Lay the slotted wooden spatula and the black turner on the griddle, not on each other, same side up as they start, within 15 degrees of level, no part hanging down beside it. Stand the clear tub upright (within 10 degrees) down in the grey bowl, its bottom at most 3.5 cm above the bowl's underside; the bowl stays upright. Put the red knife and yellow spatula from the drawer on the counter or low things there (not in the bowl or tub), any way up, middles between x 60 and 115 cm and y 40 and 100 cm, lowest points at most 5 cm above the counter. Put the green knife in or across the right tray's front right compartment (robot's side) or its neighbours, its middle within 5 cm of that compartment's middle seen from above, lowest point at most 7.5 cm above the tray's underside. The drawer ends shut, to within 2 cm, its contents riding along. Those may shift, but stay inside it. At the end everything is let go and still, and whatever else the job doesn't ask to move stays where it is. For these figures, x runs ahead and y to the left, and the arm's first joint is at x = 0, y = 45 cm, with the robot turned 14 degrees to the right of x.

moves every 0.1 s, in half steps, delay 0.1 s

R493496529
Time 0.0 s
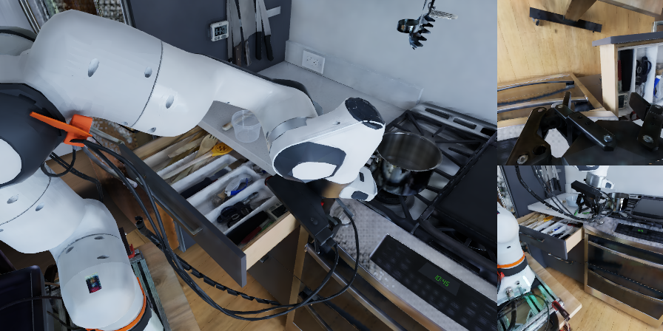C542 R527653371482597514442478578088e431545331

R486494559
R485492568
R482492584
R485492591500504498500
R489494595
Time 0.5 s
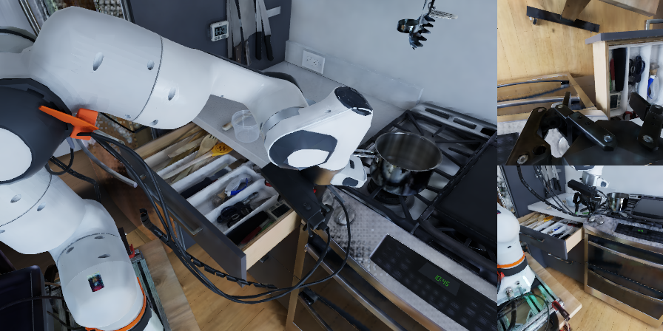C542 R523653380481597513440478577088e431545331

R490496600503504496500
R491498602503504496500
R494498598503504496500
R494498600501504496460
R495500603501504494460
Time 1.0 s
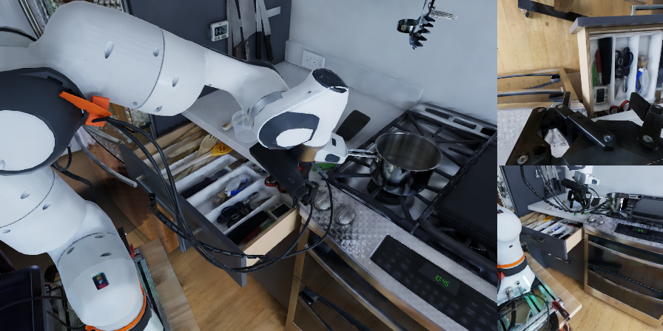C542 R519653397484598513439479577087e432545334

R495500603501504494460
R495502605503504494466
R495502605503504494475
R497502603503504494484
R497502605501504494493
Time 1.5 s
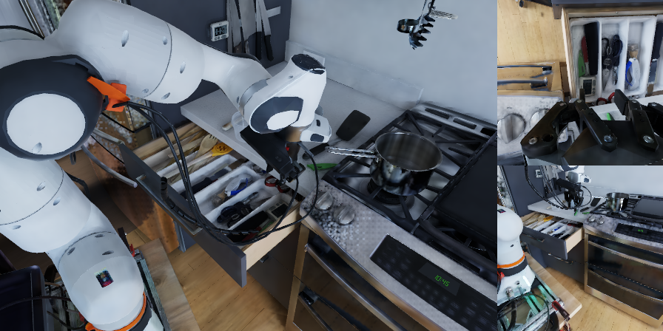C542 R516654415488598513438482576045e434546339

R499502607501504494500
R499502605501502492500
R499502605502502490500
R497502603502502490500
R498500599500502490500
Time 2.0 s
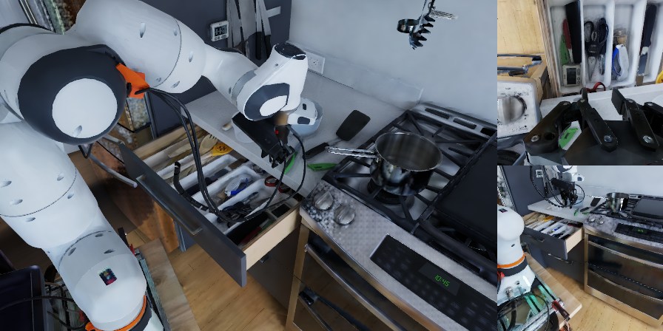C542 R513655431492599515437483576042e438546344

R494498598498502488500
R490494600498500486500
R488492597498500486500
R482490598500500486500
R480488598501502484500
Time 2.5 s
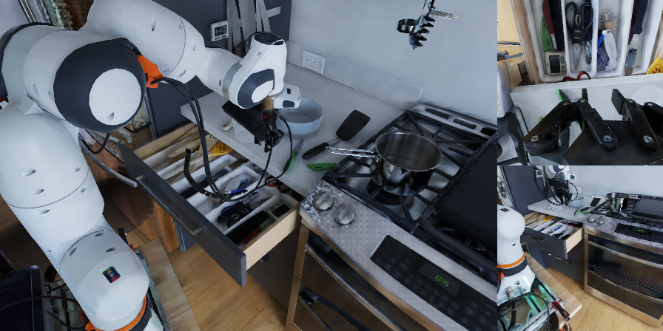C542 R508655450500599515435488575042e441548351

R480488596501502484500
R478488596501500484500
R476488597501500482500
R478488596501500482500
R476488597501500482500
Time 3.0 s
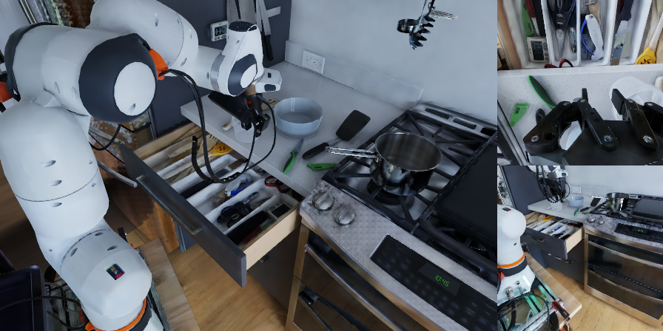C542 R501653466509598516433494574042e442549356

R476488599501500482500
R476488599503500482500
R475490601503500480500
R478492600503500480500
R481492592503502482500
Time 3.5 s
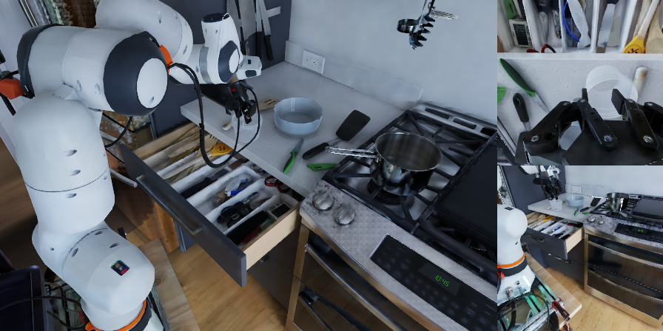C542 R494651481519597517431501572042e443552363

R487494577503502484500
R491494565502502486500
R497494554500502488500
R499494546500502490500
R499494540499502492500
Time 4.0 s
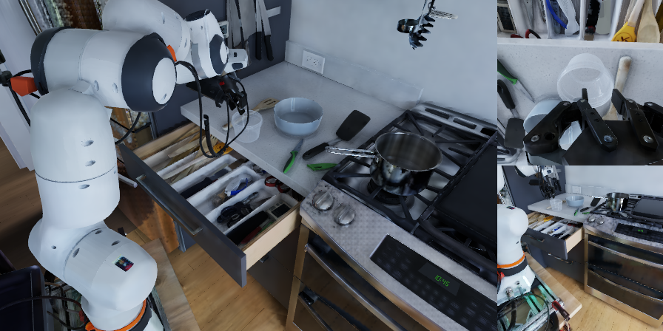C542 R489651494528594519430506571042e444555370

R503494533497502491500
R503494529497504491500
R505494521497504493500
R505496521499504494500
R505496521499504494500
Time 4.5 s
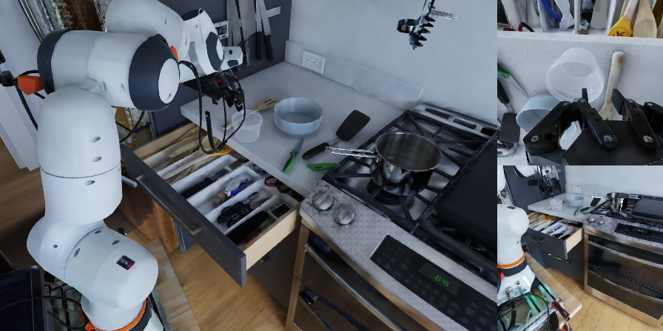C542 R487651499530593520430508571042e444557373

R507498521499504492500
R507496517497504493500
R508496511497504495500
R511494508
R513494506
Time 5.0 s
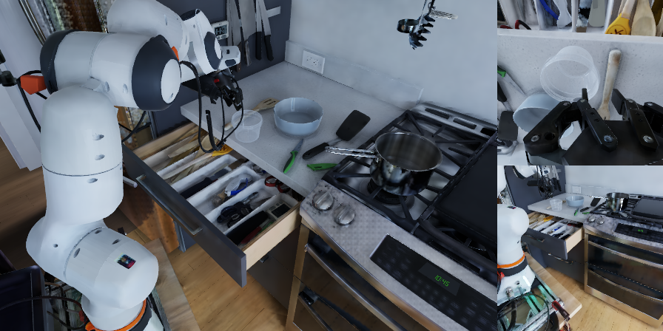C542 R486652501532593520430509571042e445558375

R511494506
R511494506
R507494505
R505496505
R504500503
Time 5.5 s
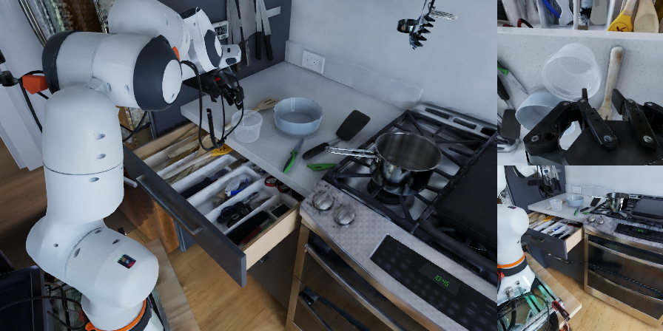C542 R488651501533592519431510572042e445558376

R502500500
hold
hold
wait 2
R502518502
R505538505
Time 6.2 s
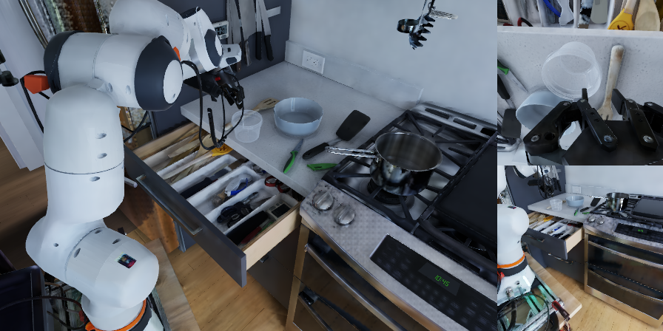C542 R488651502534592518432511572042e445559376

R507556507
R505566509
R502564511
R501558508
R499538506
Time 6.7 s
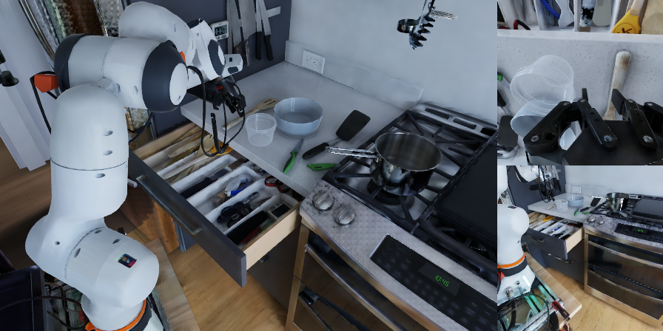C542 R489660502534593516432512572042e446561380

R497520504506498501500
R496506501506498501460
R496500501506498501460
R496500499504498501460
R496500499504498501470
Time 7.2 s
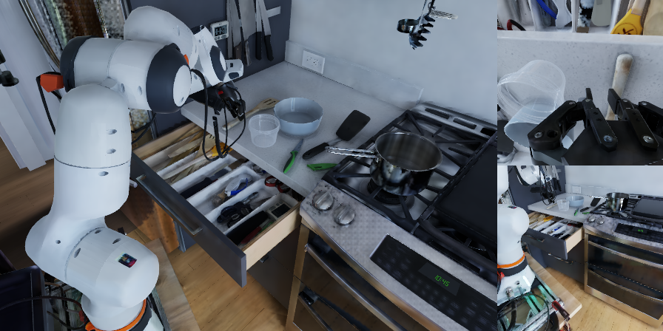C542 R489664503534593517432512572030e447563381

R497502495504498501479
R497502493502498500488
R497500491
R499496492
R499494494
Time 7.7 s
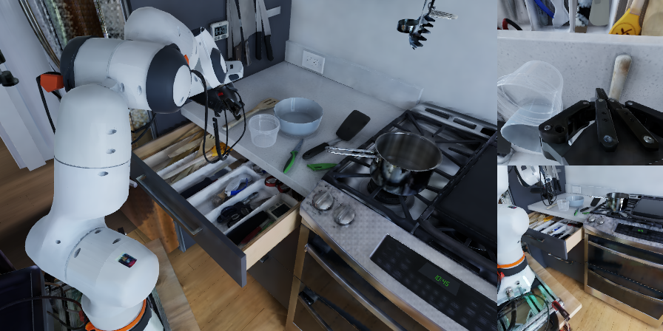C542 R489665503533592519431510572000e447563381

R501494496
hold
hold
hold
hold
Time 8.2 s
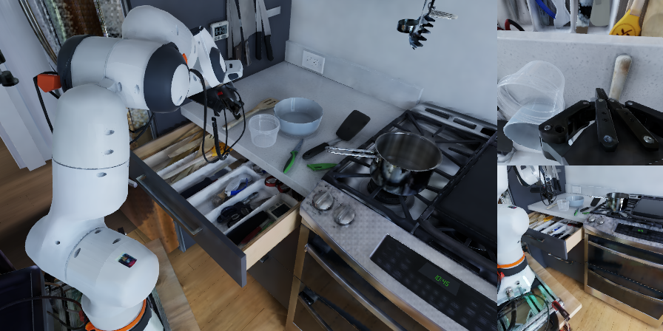C542 R489664502534592519431510572000e447562380

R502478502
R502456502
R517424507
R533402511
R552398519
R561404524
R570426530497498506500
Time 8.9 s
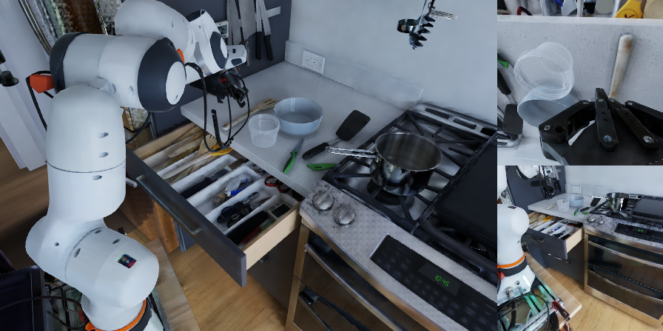C542 R494650503536591520432511573000e446560377

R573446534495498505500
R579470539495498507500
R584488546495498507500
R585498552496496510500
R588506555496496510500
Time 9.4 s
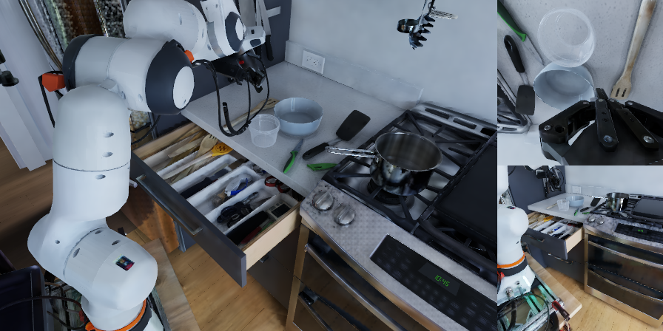C542 R509638506538591519433512573000e450562379

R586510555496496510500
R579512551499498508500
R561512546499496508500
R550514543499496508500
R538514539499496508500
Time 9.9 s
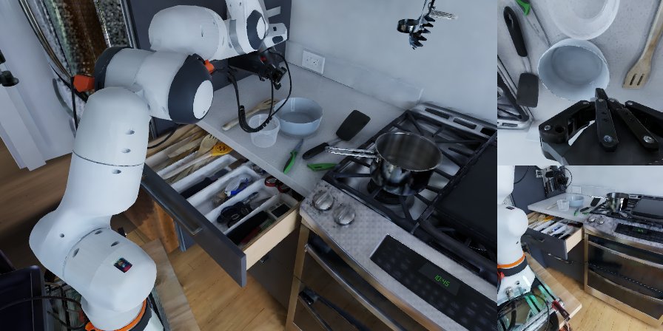C542 R524638510538591519433512573000e456570386

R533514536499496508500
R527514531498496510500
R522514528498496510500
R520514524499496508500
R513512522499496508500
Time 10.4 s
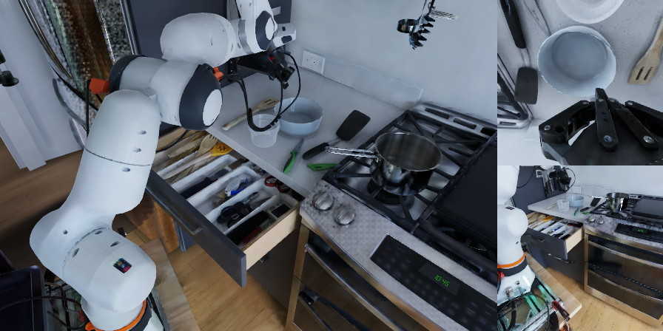C542 R531640514537591519433512573000e460576390

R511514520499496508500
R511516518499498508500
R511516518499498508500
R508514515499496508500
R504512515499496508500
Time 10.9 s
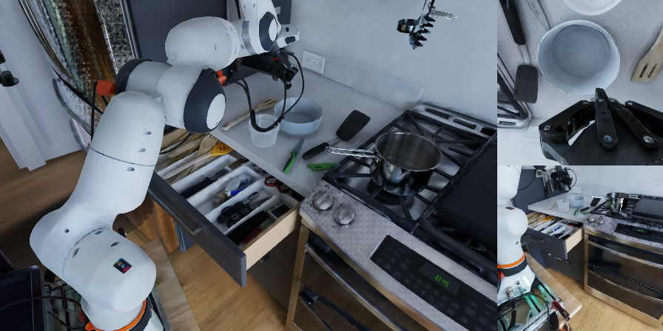C542 R534641515537591519433512573000e461579392

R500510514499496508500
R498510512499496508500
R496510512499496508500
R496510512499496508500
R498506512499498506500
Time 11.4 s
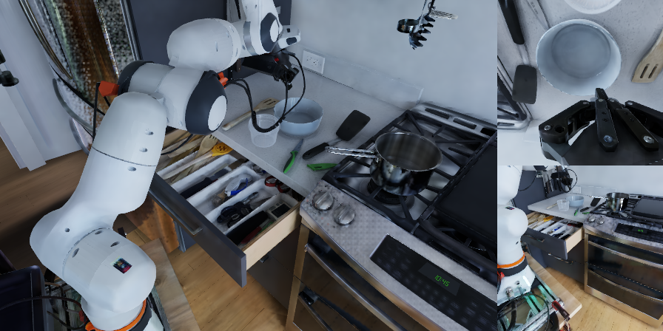C542 R534641515537591519432512573000e462580393

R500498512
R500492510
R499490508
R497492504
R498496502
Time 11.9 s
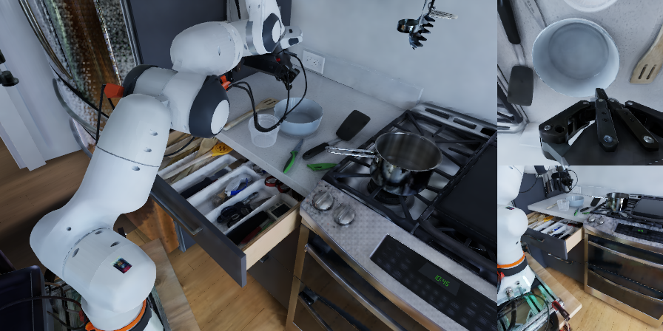C542 R534642517534592519431511572000e463583394

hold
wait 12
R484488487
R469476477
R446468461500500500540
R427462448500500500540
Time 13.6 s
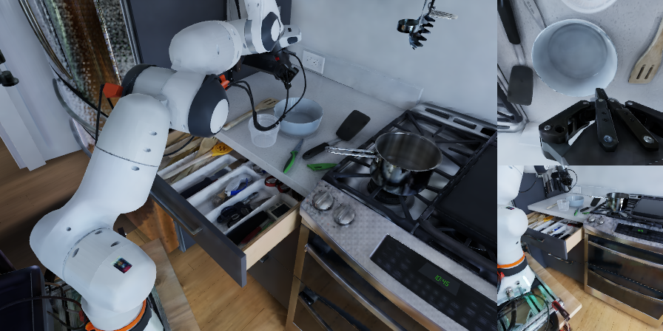C542 R533641516534592519431511572001e462582393

R413468435500500500540
R407476426500502500531
R407486422500502500523
R410504418502502498514
R412520417502502498505
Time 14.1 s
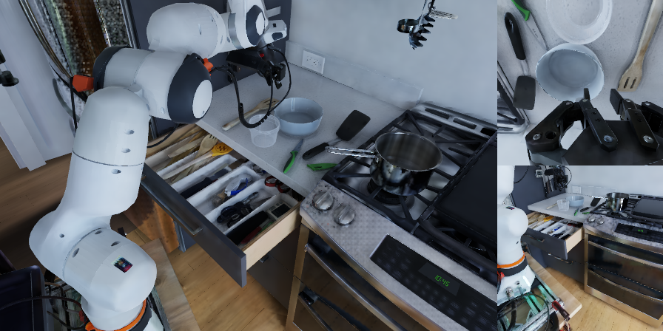C542 R519636509533593518431511571040e455569385

R418530418
R442522436
R456528446
R466530458
R471534465
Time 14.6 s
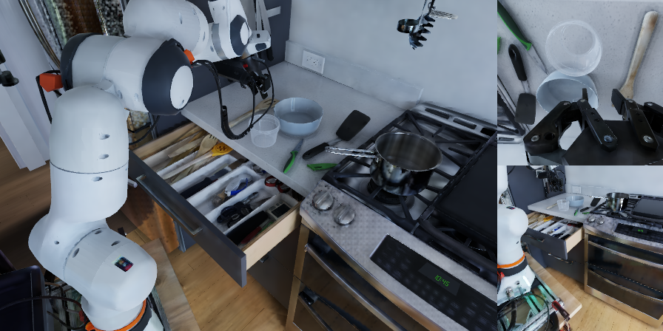C542 R508641500532593518431510572042e449560376

R476532472503500494500
R480524476503500494500
R483516479503500494500
R485510481503500494500
R487506482503500494500
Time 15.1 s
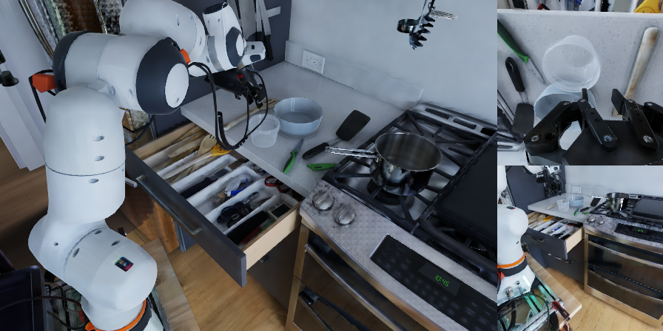C542 R504647497531593517431510572042e448558374

R490508484503500494500
R492510487503500494500
R494510489503500494500
R495504491503500494500
R497500493505500495500
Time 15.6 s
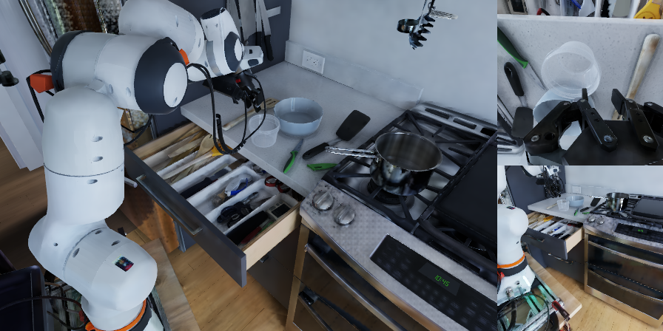C542 R503650495532593517431510572042e448558374

R499496494505500495500
R499494494503500494500
R499494492503500494500
R501494492503500494500
R499494494
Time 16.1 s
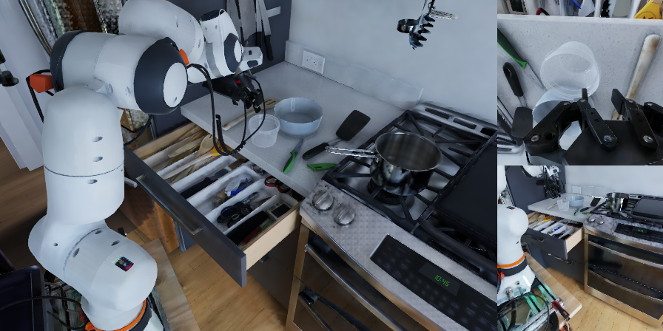C542 R503651495532593518431510572042e448558374

R499496494
R499498496
hold
hold
hold
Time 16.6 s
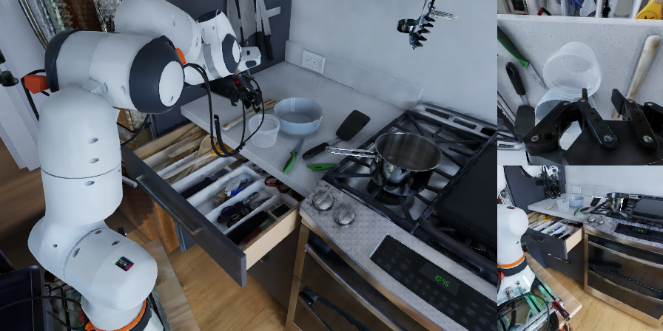C542 R502650494534592519431511572042e447557372

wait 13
R505520507
R509540510
R508558511
R509568510
R505566507
